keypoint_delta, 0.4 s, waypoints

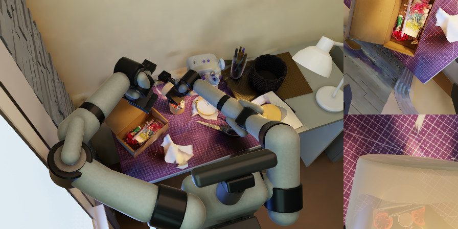R 6 1216 814, -31 92 23, 61 0 79, 46. L -120 896 590, -6 96 28, 89 18 -43, 89. Camera 1293, 0 86 51, 100 0 0

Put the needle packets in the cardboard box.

R499498500515501521484500482 L501502499
